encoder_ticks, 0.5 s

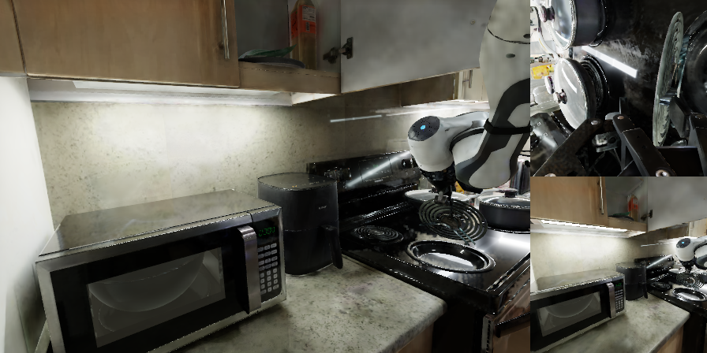R joints 32 19 -72 -129 -66 159 20, 462 -444 241, 7 -78 -63, -6 62 -78, 44. Camera 163 485 455, 80 -58 -15, -59 -81 -5
2408,2263,1227,580,1296,3853,2274,44

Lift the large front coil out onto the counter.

2413,2271,1258,536,1326,3868,2293,43
